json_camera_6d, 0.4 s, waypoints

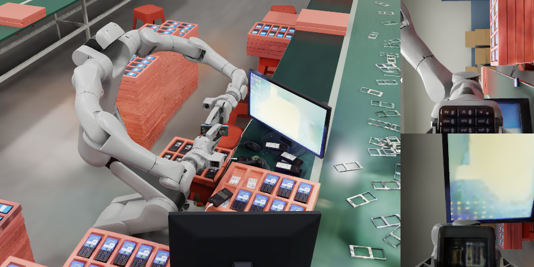R 73 -6 1758, 44 -50 74, 0 83 56, 47. L 34 -24 1785, -40 52 -76, 1 83 56, 44. Camera 1266, 0 -83 -56
{"right": {"position": [0.073, -0.006, 1.758], "rotation": [0.897, 0.252, -0.365, -0.004, 0.828, 0.561], "gripper": 0.047}, "left": {"position": [0.034, -0.024, 1.785], "rotation": [-0.918, -0.218, 0.331, 0.007, 0.827, 0.562], "gripper": 0.044}}

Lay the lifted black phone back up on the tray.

{"right": {"position": [0.073, -0.006, 1.759], "rotation": [0.897, 0.247, -0.366, -0.001, 0.831, 0.557], "gripper": 0.039}, "left": {"position": [0.034, -0.023, 1.785], "rotation": [-0.918, -0.215, 0.333, 0.009, 0.827, 0.561], "gripper": 0.064}}
